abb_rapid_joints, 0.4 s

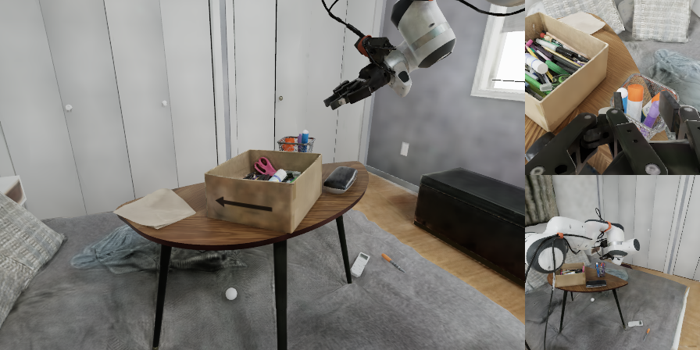R joints -19 23 -1 -92 64 103 66, 704 -21 214, 33 81 -48, 94 -33 9, 39. Camera 32 614 304, 82 -49 -31, -52 -85 -3
MoveAbsJ [-18.6,22.8,-1.0,-92.1,63.6,103.5,65.7], vmax, fine, tool0;
g_MoveTo 39.4;

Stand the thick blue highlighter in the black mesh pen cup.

MoveAbsJ [-18.3,23.1,-1.1,-91.1,61.4,102.9,67.6], vmax, fine, tool0;
g_MoveTo 39.7;
